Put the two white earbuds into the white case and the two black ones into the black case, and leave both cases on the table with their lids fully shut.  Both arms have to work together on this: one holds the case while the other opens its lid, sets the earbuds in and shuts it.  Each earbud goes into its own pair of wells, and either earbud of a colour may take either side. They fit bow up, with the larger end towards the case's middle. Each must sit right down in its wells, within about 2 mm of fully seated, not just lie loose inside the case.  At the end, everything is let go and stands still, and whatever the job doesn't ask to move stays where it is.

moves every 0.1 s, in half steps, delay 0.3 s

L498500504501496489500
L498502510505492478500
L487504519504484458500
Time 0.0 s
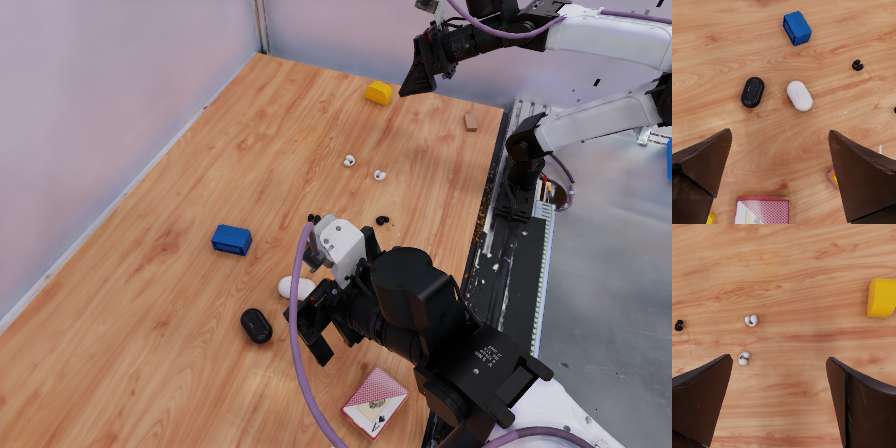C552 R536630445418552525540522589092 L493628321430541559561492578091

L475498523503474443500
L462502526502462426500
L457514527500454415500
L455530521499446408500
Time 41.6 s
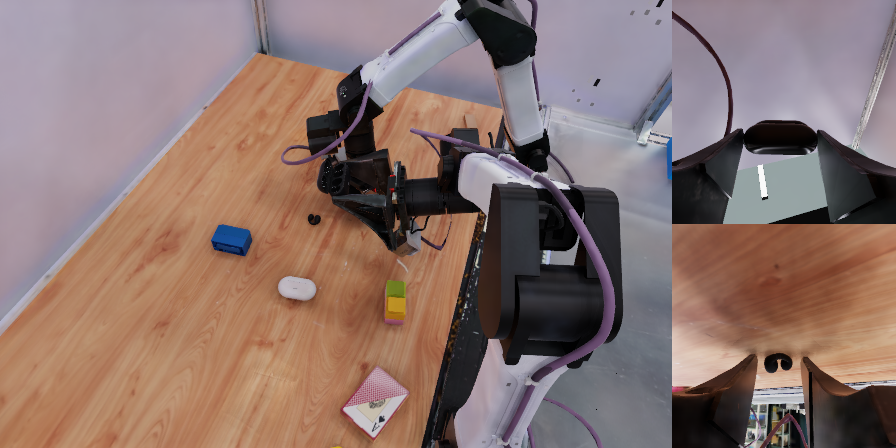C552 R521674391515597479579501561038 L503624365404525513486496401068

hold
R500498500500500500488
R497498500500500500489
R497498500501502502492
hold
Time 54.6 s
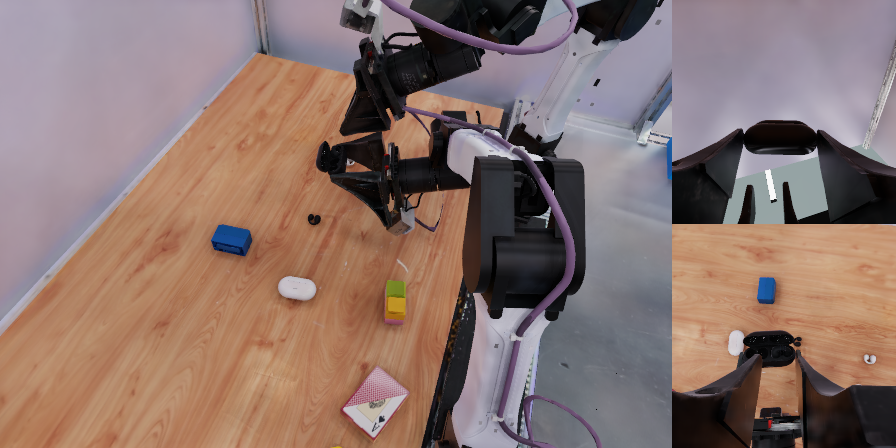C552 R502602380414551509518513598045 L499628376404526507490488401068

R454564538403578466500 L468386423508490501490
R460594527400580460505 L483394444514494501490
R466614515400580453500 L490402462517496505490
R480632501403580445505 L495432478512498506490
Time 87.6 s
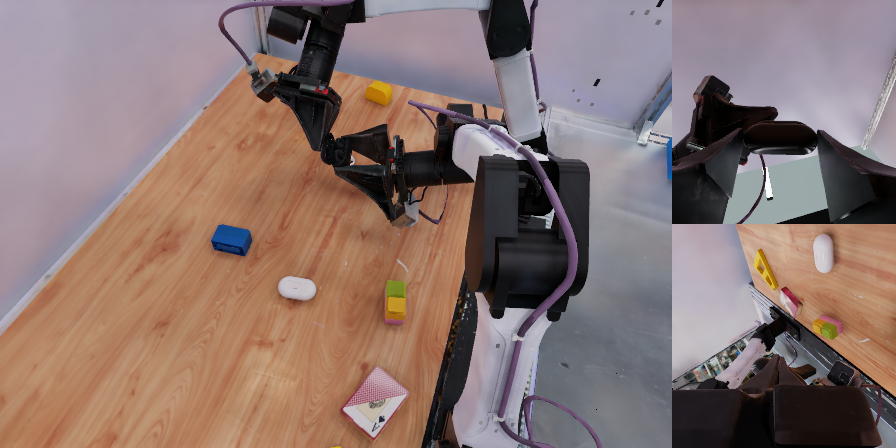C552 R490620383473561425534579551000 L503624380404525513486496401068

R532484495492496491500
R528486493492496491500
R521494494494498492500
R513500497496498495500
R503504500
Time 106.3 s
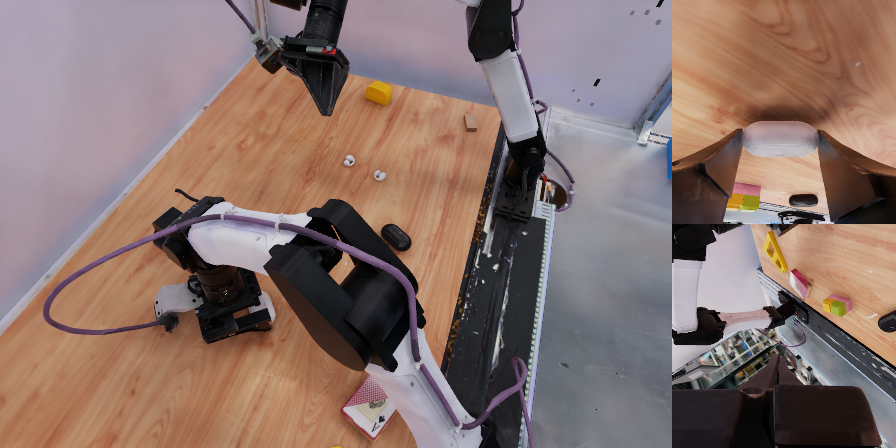C552 R493607389477559423536579549000 L467672333501600497460503591075

hold
hold
hold
L500496500501500502507
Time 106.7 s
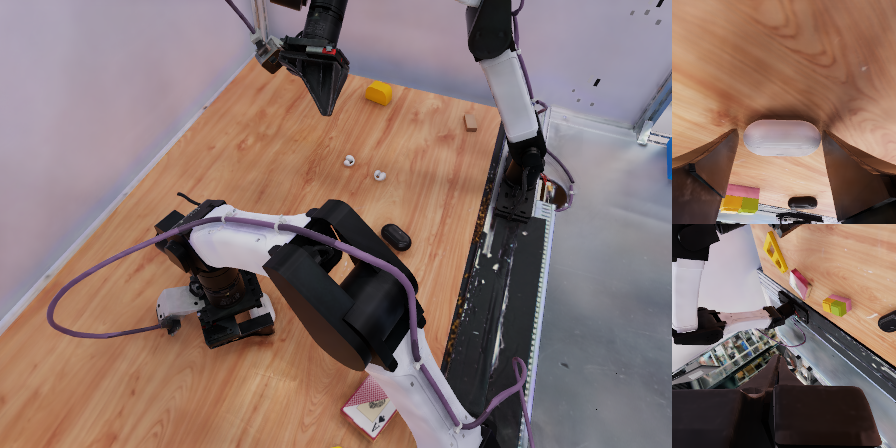C552 R493607389477559423536579549000 L467673333501600497459503591078

L500496500501500502507
L500496500501500502505
L497492503
L497492503
L497492503
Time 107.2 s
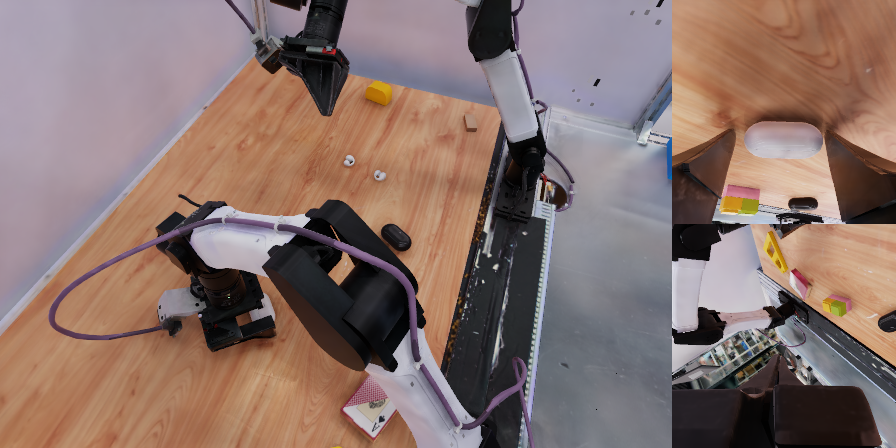C552 R493607389477559423536579549000 L468674333501600497459503591084

L496492501
L497492503
L498496501
hold
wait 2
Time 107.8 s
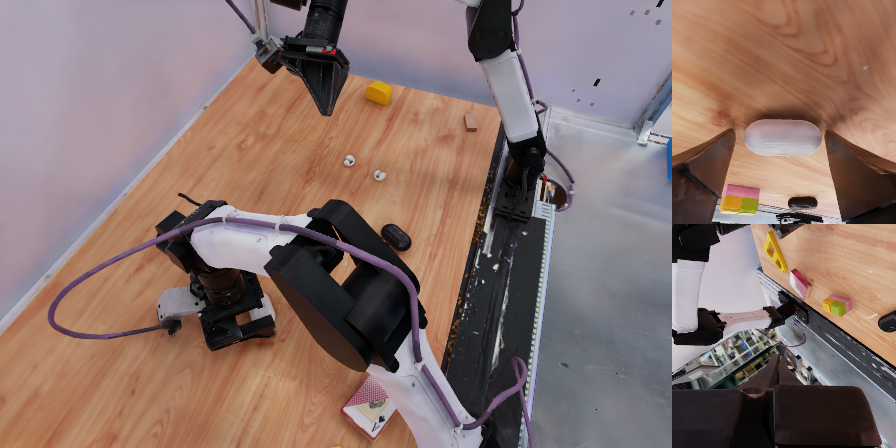C552 R493607389477559423536579549000 L467673333500600497459503591084

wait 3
L499492498500502500500
L499484498500504500500
L502466496498514501500
L502450493498524501500
L510440487497552503500
L519438482494574502500
L531456475490604500500
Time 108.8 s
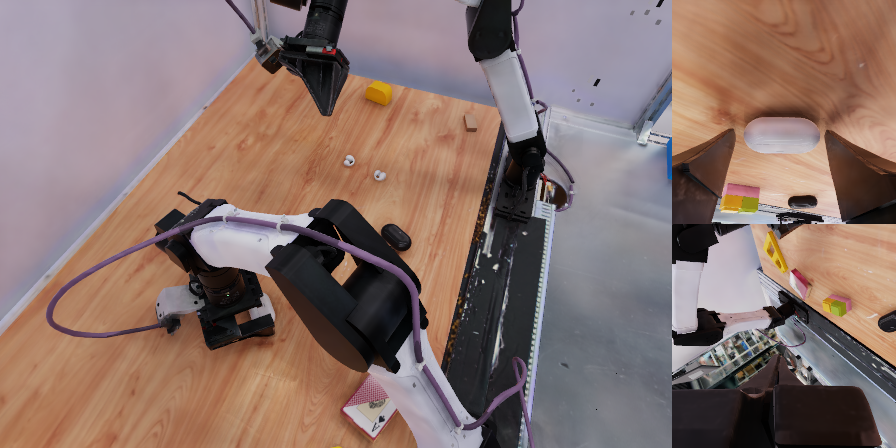C552 R493607389477559423536579549000 L467670333499600498461502592084

L534470469486624501500
L533484471483642501500
L527488470481652502500
L518490468481656502500
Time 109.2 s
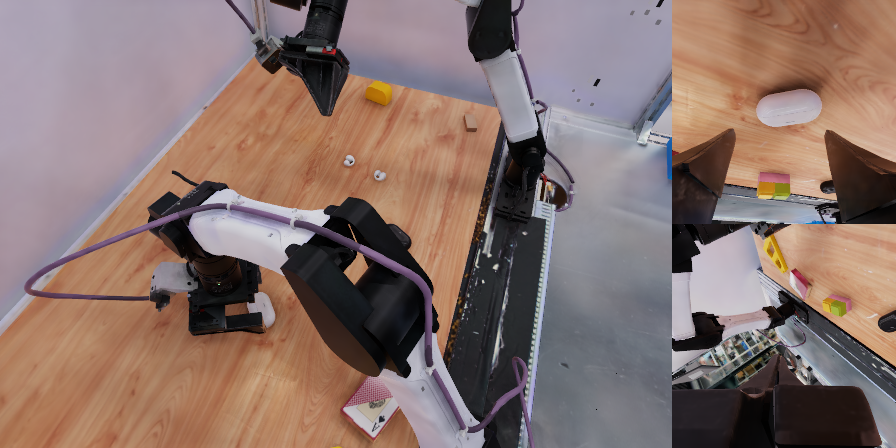C552 R493607389477559423536579549000 L468662331496600499504502600084

L513492466478658502500
L504492473478658502505
L499492480476660502505
L492492491476660502500
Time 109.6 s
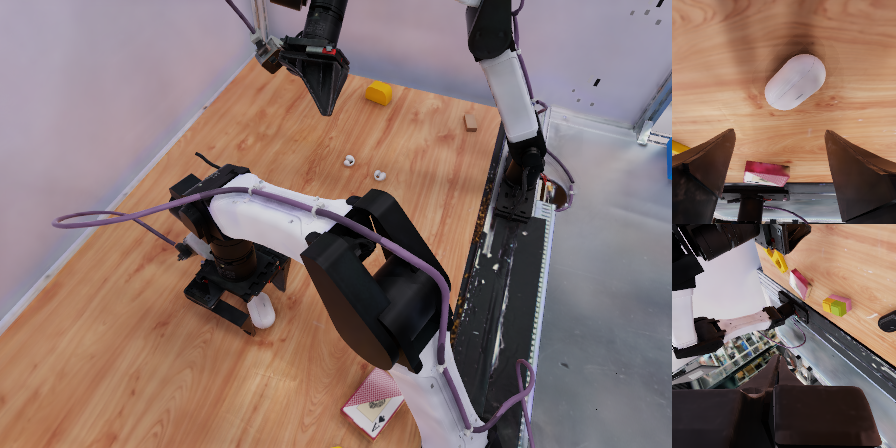C552 R493607389477559423536579549000 L470660331492600497561507579084

L490492498476660502500
L486492509476660502500
L484492518477660501500
L487492529476656502500
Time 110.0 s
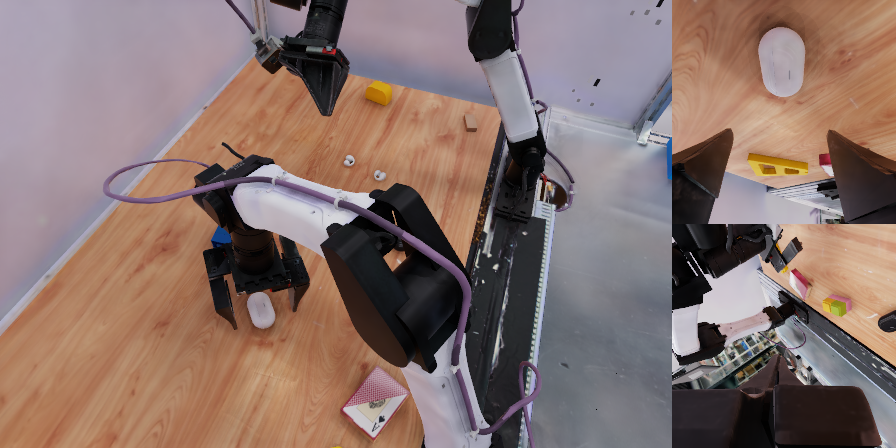C552 R493607389477559423536579549000 L471659331489599496598511519088

L491492536474652500500
L498502538476638502500
L502510537477624501500
L506526529482596500500
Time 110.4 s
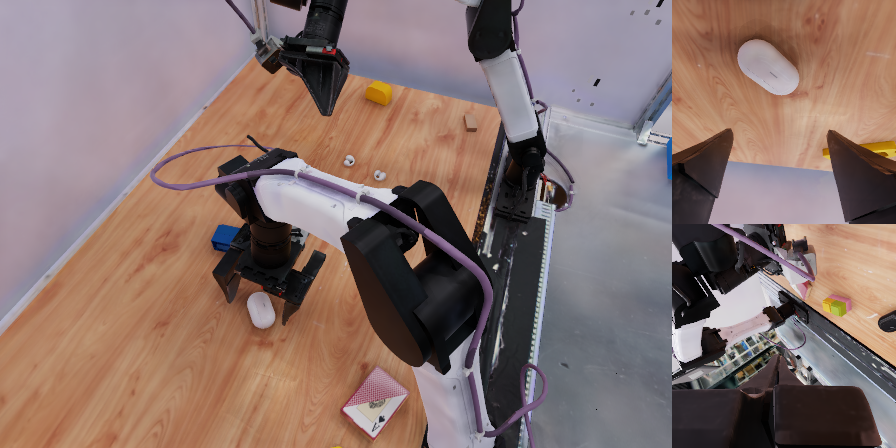C552 R493607389477559423536579549000 L471657335486599496586510450088

L505534525484572500500
L502536519490548500500
L500536513493530501500
L502528509494520499500
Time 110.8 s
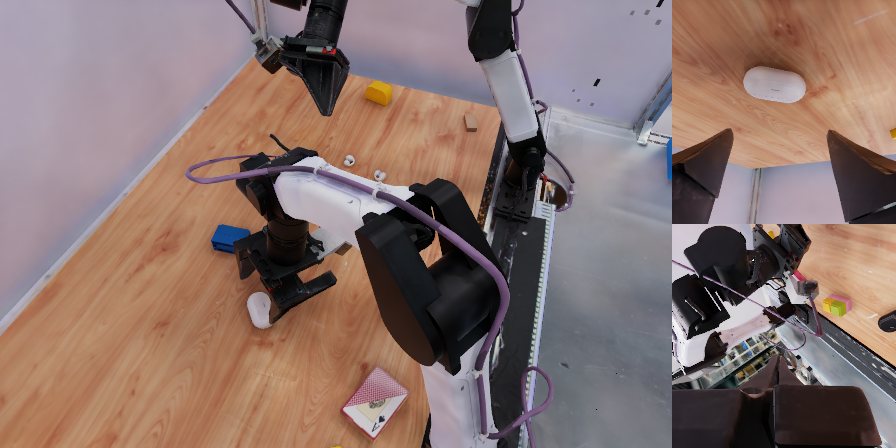C552 R493607389477559423536579549000 L473659339484599496550504413088

L502522506494514499500
L504520505494510499500
L506520501493508498500
L507520499493508498500
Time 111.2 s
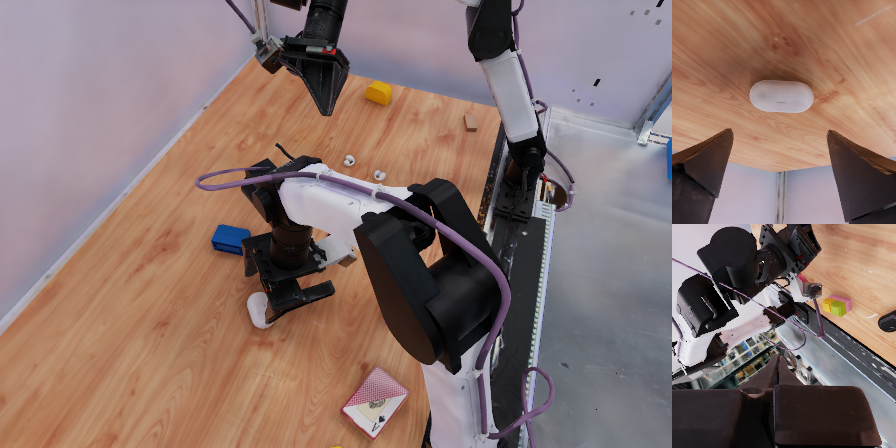C552 R493607389477559423536579549000 L472661340483599497544505410088

L509518498490508498500
L507518496493506498500
L506516498493504498500
L505516496495502497500
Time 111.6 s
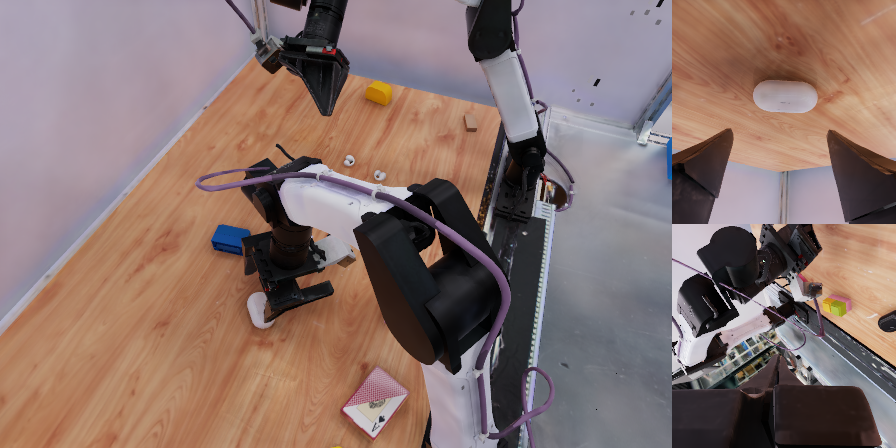C552 R493607389477559423536579549000 L472662341483598498542505409088

L500512497
L502506499
hold
hold
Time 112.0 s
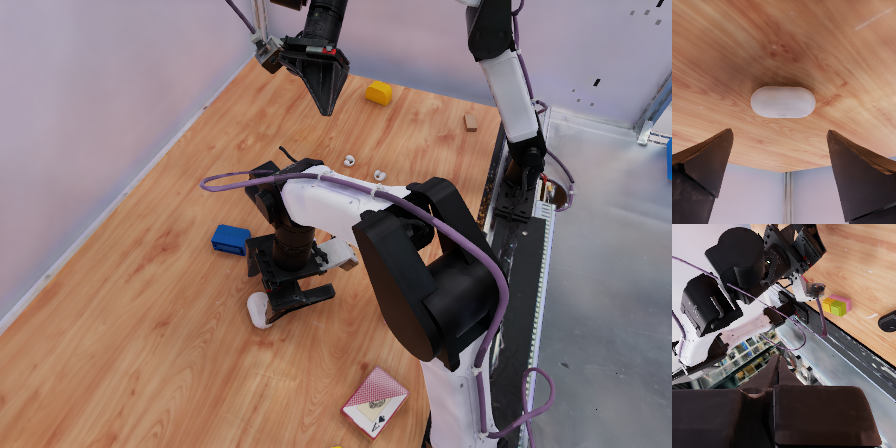C552 R493607389477559423536579549000 L473664341483599495540502408088

hold
L499510498
L497522500
L496542498
L496558498
L494552499
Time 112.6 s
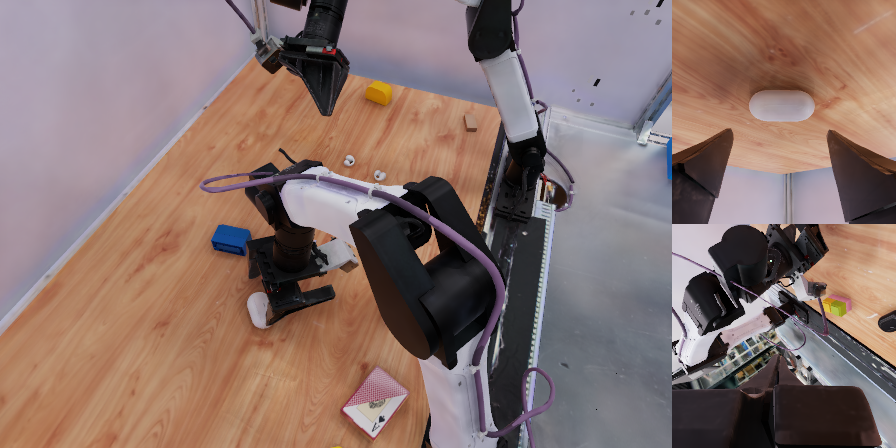C552 R493607389477559423536579549000 L473664340484599495540502408088

L491538502
L489516506505498503500
L489506506505498503500
L493504504
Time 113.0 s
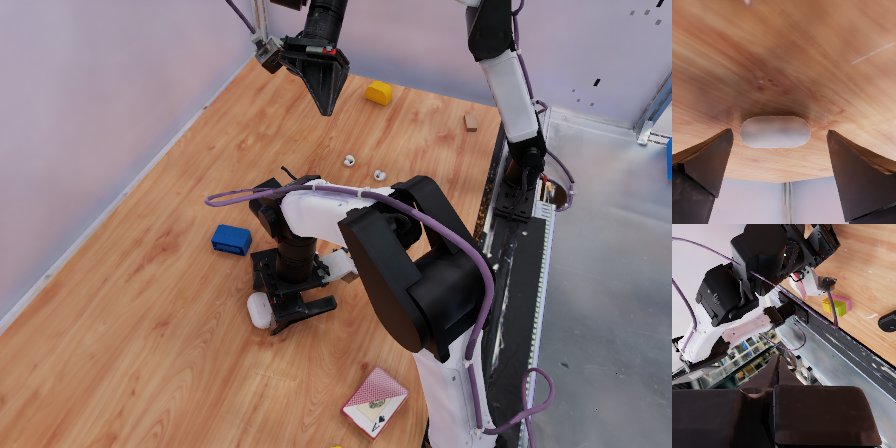C552 R493607389477559423536579549000 L474673340485599493540500408088

L494504499
L496504498
L497504497
hold
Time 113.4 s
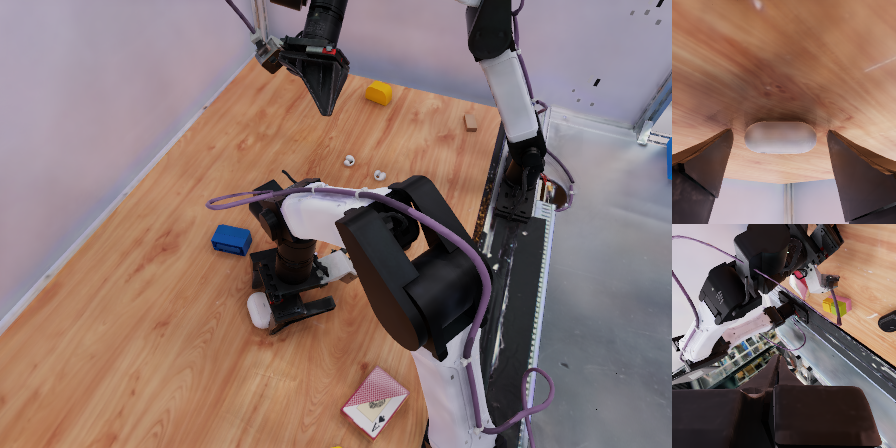C552 R493607389477559423536579549000 L473673340484599495540502408088

hold
hold
hold
R503514500516502500500
